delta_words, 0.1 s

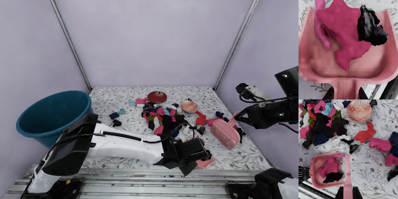R 333 317 270, -25 81 53, 92 3 38, 8. L 165 536 210, 47 84 29, 52 0 -85, 26. Camera 579, -1 64 77, 100 1 0

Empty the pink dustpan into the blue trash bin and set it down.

R right 28 up 2 near 8 tipnear 4 cw 5 tipright 2 close 8 L right 0 tipaway 0 close 26
